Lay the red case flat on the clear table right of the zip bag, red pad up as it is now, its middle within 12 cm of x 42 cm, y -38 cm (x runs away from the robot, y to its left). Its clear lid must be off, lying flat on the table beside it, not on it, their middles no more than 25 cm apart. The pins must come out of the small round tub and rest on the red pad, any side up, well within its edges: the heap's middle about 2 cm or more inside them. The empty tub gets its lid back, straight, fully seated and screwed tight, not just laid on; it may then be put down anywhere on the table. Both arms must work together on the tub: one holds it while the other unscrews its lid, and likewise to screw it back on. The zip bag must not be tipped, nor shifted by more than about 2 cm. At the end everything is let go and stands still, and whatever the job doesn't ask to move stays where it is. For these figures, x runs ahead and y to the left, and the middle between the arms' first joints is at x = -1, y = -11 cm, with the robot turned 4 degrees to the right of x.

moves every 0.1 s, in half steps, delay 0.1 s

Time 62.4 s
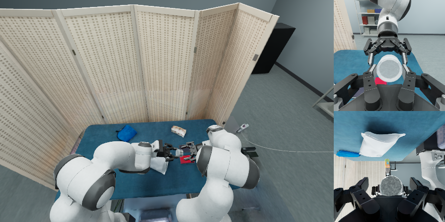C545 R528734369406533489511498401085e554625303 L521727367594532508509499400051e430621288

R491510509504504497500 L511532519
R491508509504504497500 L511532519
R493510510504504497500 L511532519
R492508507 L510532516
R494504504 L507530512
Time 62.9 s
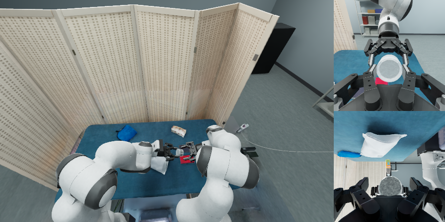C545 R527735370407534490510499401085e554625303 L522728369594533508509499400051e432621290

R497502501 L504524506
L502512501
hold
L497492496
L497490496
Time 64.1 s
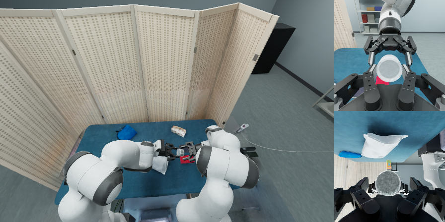C545 R527735371407534491510500400085e554624303 L523731370594534508509499400051e435623292

L494502495
L493504496
L495502497
hold
hold
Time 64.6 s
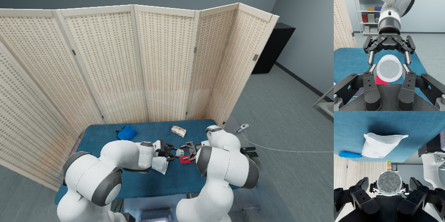C545 R527735371407534491510500400085e554624303 L522731370594534508509499400051e434622291

hold
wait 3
R500500500500500500460
R500500500500500500460
R500500500500500500460
R500500500500500500460
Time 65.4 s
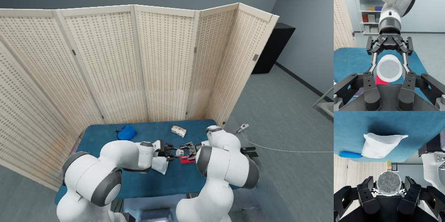C545 R527735371407534491510500400050e554624303 L522731370594534508509499400051e434622291

R500500500500500500460
R500498500500500500460
R500498500500500500460
R500498500500500500460
R500498500
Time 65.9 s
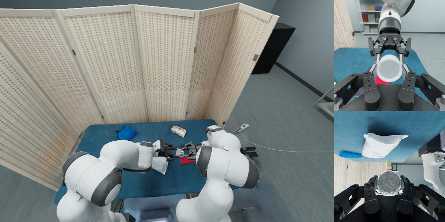C545 R527735371407534491509500400047e554624303 L522731370594534508509499400051e434622291

hold
R500500500
R500500500
R501500498 L502502501479492498490
R501500498 L502502501455484496490
R498500499 L502502501419470491490
R498500499 L502502501394460490490
L502500501374454489490
L501500503364450486490
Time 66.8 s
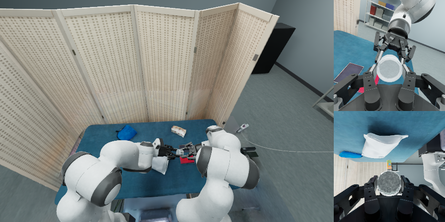C545 R527735370407535491509500400047e554624303 L522731370594534508525453415051e434622291

L501500503360448486490
L501500503357446487490
L501500503360448486490
L502500501398462490490
L502500501396460489490
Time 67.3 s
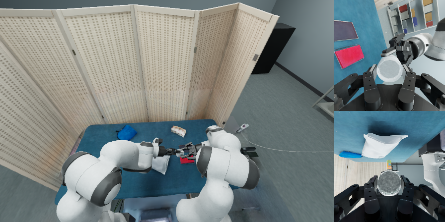C545 R527735370407535491509500400047e554624302 L522732370594534508535408484051e434622291

L502500501402464490490
L502500501400462491490
L502500501432474493490
L504500500462484497490
R495498497 L504500500481492497490
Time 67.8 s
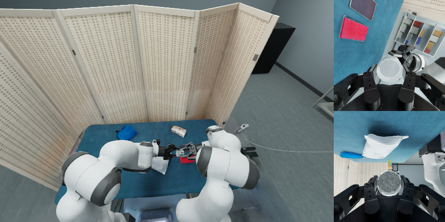C545 R527735371407535492509500400047e554624302 L522732370593535509528413541051e434622291

R495498497 L504500500490496497490
R495498497 L504500500494498499490
R495498497 L504500500495498497490
R495498497 L504500500
R495498497 L506500501
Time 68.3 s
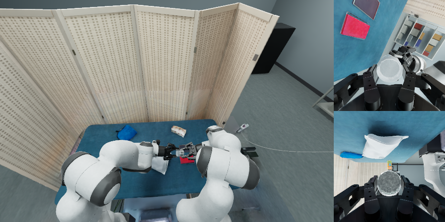C545 R527735371407535492509500400047e554624302 L521732370593535509527415546051e434622291

R495498497 L506500501
R495498497 L507500499
R503500499 L498498499
R511504501 L490496497
R526508502 L482492496
R539514502 L475490497
R553524506 L475492497
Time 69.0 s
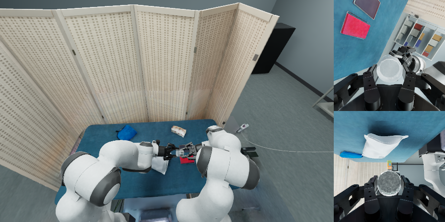C545 R527735370407535492509500400047e554624302 L521731370593534509526416547051e433622291

R566534510500500496490 L477494497
R585554517501498489490 L479498497
R597572525500498482490 L482500496
R602584533500498478490 L486500493
R604596538500498473490 L487498494
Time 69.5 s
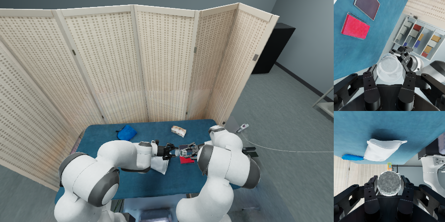C545 R536739372408539492508500400047e556626305 L520731370593534510526416548051e432622291

R603602540501498471490 L489496495
R603604540502498470490 L492496498
R583582530501498476490 L496498500
R586580529501498476490
R590584529502498474490
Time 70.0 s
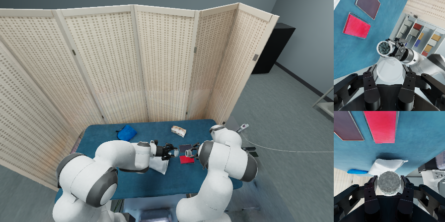C545 R546749377414551493508500400047e559629311 L518730369594534509526416547051e431621290

R600592532501498471490
R586578525500498478490
R565586517501496476490
R547596510502496474490
R536598504501496471490
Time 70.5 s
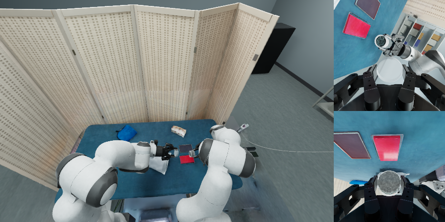C545 R555760381421561495508501400047e560633316 L518730369594534509526416547051e431621290

R526594502501496471490
R521582499501496471490
R521570497501496471490
R523554498502498470490
R524542496502498470490
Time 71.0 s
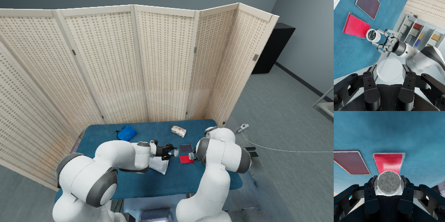C545 R555771382431572494509501400047e557634319 L518730369594534509526416547051e431621290

R522530495502500465490
R521518495502500461490
R517504493501502458490
R515494492501502458490
R513490491502504456490
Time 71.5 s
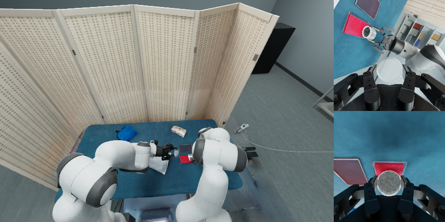C545 R554775382443582494511501401047e553632318 L518730369594534509526416547051e431621290

R515490492502504454490
R515492492503504453490
R512492493505504453490
R512492495505504453490
R512492495505504453490
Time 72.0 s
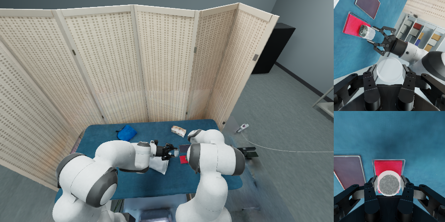C545 R552774381468595495511499401047e546627310 L518730369594534509526416547051e431621290

R517488497505504458490
R521486499507504463490
R530482502507506472490
R538478503508506479490
R547470505506506487490
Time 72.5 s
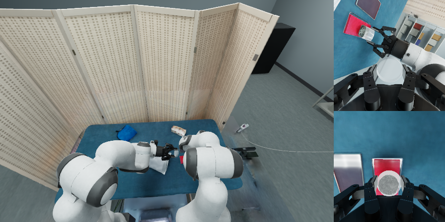C545 R551772381487599496512498401047e543625306 L518731369594534509526416547051e431621290

R555464507504504491490
R561452508503504499490
R562444506502504505490
R538440501500504522490
R515440496498502535490
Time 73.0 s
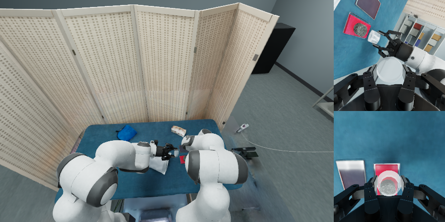C545 R557765380486599497510499400047e545623301 L518730369594534509526416547051e431621290

R496444496499502547490
R485448495499500551490
R482452496499500551490
R482454496499502551490
R483454498499502551490
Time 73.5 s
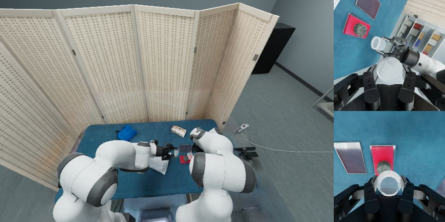C545 R549756376454589494510498401047e548621296 L518731369594534509526416547051e431621290

R485454499499502551490
R487458500498502550490
R487462500498504550490
R488468501497504552490
R490476502495504551490
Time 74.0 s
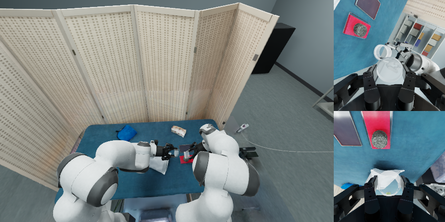C545 R541745373428569492511500401047e550621296 L518731369594534509526416547051e431621290

R487480503495502551490
R487484505496502549490
R498496508497502534490
R498504513497502523490
R497506514498504513490
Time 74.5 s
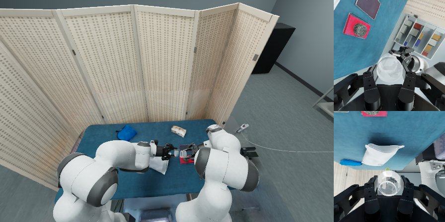C545 R532737369410543490511500401047e552623301 L518731369594534509526416547051e431621290

R493502514499504511490
R494502513500504509490
R495506511499502506490
R498508508
R498510508500504504490
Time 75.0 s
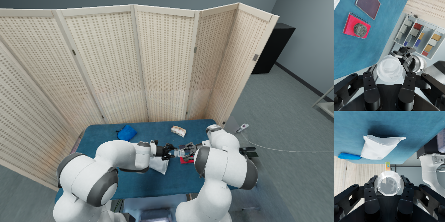C545 R528734370408537490511500401047e552624302 L518731369594534509526416547051e431621290

R498510508
R499510506500504504490
R502510505
R505512507
R506512505
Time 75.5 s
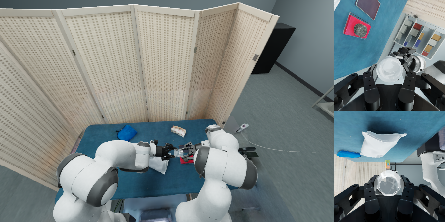C545 R526733370407535490511500401047e552624302 L518731370594534509526416547051e431621290

R506512505
R506512505
R506512505
R506512505
R506512505
R506512505
R507512504
R507510504
R509506504
R509504504
